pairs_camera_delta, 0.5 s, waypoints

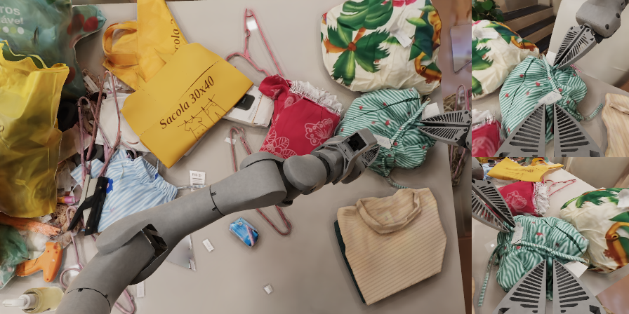R 458 -74 999, -55 -10 83, 43 -88 18, 9. L 326 -27 992, 67 -21 71, 53 81 -26, 12. Camera 1056, -9 -24 -97

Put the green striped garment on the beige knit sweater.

R: position x=-6 y=+13 z=-59 rotation rx=-7.1 ry=+2.8 rz=+4.5 grip=-8 | L: position x=-3 y=+0 z=-56 rotation rx=-7.0 ry=+2.4 rz=+4.9 grip=-7
